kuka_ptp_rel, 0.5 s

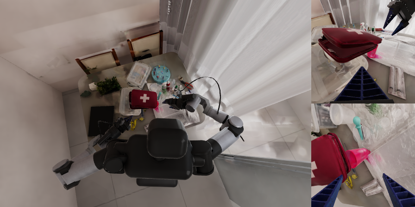R joints -51 -64 54 -113 -82 47 -21, 369 -68 142, 24 57 -79, -24 -75 -61, 83. L joints 44 72 -12 -133 39 -18 94, 257 203 179, 75 -59 -29, -62 -78 0, 0. Camera 34 20 1237, 30 0 -95, 3 -100 0

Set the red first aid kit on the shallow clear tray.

R: PTP_REL {A1 13.04, A2 10.05, A3 -12.40, A4 17.07, A5 -26.55, A6 -2.49, A7 -45.59}
R: GRIP(99.3)
L: GRIP(0.4)
